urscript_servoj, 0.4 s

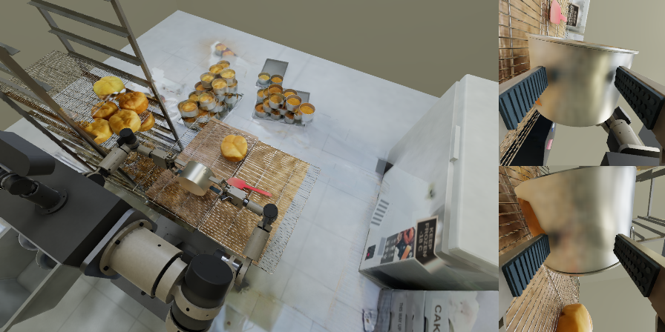R joints 123 -91 89 65 89 -87 19, 371 -154 107, 4 100 -1, 20 0 98, 64. L joints 55 110 68 58 119 95 -9, 371 -9 107, 4 -100 -1, 19 0 98, 66. Camera 47 -521 1036, 45 24 -86, 48 -88 1
servoj([2.1498, -1.5881, 1.5507, 1.1302, 1.5474, -1.5101, 0.3384]) # right
rq_move(39) # right
servoj([0.9571, 1.9174, 1.1781, 1.0185, 2.0803, 1.6528, -0.1540]) # left
rq_move(33) # left

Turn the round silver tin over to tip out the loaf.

servoj([2.0870, -1.5769, 1.5185, 1.2540, 1.5151, -1.4430, 0.6976]) # right
rq_move(50) # right
servoj([1.0067, 1.9439, 1.1990, 1.1243, 2.1140, 1.6297, -0.4925]) # left
rq_move(46) # left
